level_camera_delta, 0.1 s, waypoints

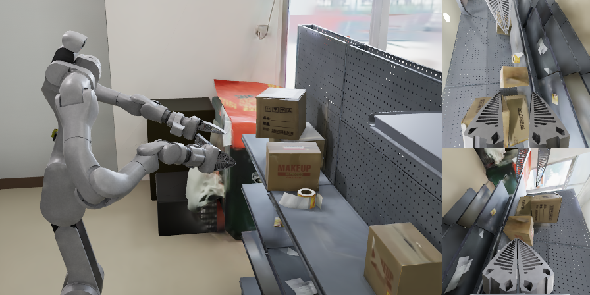R 41 705 1760, 69 37 62, 28 -93 25, 0. L -7 709 2015, 90 34 -28, -33 94 10, 79. Base. Camera 875, 0 34 94, 100 0 0

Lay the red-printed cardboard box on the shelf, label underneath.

R500500500 L500500500500499499501 B505500500
